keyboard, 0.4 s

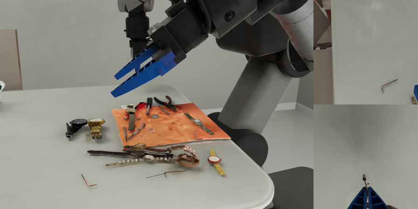R -74 276 1164, 1 100 0, 19 0 -98, 1. L -55 115 463, -80 59 -7, -9 0 100, 101. Camera 324, 0 31 95, 100 0 0

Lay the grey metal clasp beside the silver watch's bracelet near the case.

R> w1 x1
